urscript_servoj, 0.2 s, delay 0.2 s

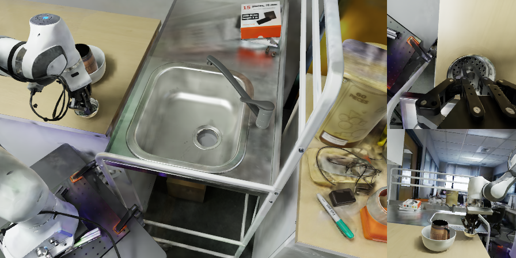R joints 12 -21 24 -161 12 140 77, 295 199 34, -1 -2 -100, 79 61 -2, 18. Camera 109 -500 809, 40 40 -82, 71 -71 0
servoj([0.2179, -0.3748, 0.4156, -2.8185, 0.2144, 2.4401, 1.3478])
rq_move(203)

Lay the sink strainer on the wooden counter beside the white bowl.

servoj([0.2131, -0.3693, 0.4260, -2.7960, 0.2329, 2.4423, 1.3366])
rq_move(254)
